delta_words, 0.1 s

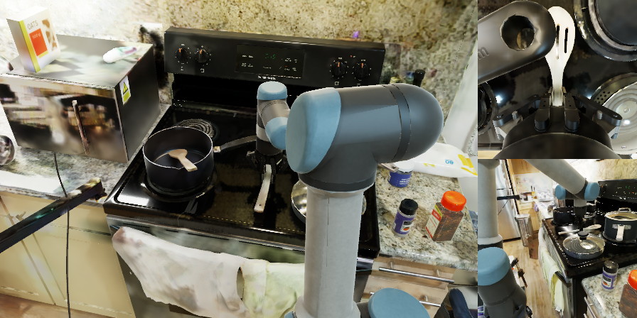R 86 784 907, 0 100 0, 98 0 -21, 19. Camera 806, 0 62 78, 100 0 0

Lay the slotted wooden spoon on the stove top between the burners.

R right 1 up 2 open 16
